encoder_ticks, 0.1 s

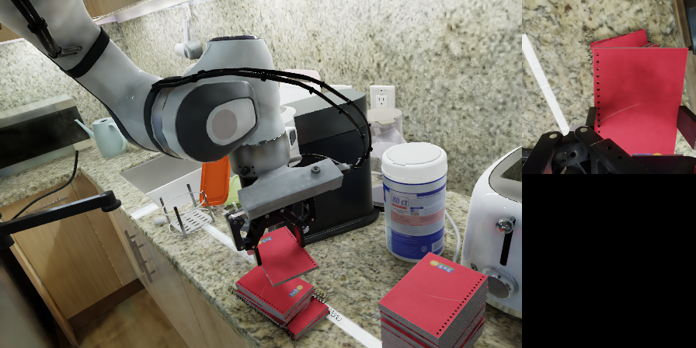R joints -3 22 9 -126 -5 148 -65, 554 61 124, 0 2 -100, -95 30 1, 76. Camera 302 -333 498, 48 76 -43, 77 -60 -20
2010,2299,2151,616,1994,3729,1310,76

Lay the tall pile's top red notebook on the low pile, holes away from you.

2014,2324,2164,590,1952,3775,1232,36
